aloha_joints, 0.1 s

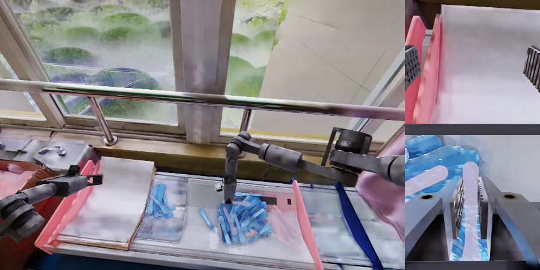R joints -38 95 39 -50 45 79 -33, 472 -113 23, -1 -7 -100, 100 -7 -1, 12. L joints 94 90 -74 -112 12 60 -38, 481 439 161, 72 0 -69, 0 -100 -1, 81. Torso joints 205. Base. Camera 58 4 808, 72 1 -69, 4 -100 3
[1.639, 1.577, -1.295, -1.948, 0.206, 1.047, -0.661, 1.00, -0.668, 1.654, 0.674, -0.877, 0.786, 1.380, -0.568, 0.14, 0.205, 0.000, 0.000, 0.000]

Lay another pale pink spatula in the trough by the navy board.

[1.639, 1.577, -1.295, -1.948, 0.206, 1.047, -0.661, 1.00, -0.656, 1.632, 0.674, -0.934, 0.803, 1.421, -0.542, 0.13, 0.205, 0.000, 0.000, 0.000]
